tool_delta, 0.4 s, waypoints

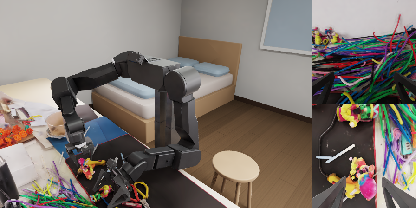R -319 622 772, 13 98 -12, -81 4 -58, 59. L -187 614 569, -67 38 -63, -68 1 73, 99. Camera 730, 0 41 91, 100 0 0

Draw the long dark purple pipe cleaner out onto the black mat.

R482510464500501500500 L502502500500500500499
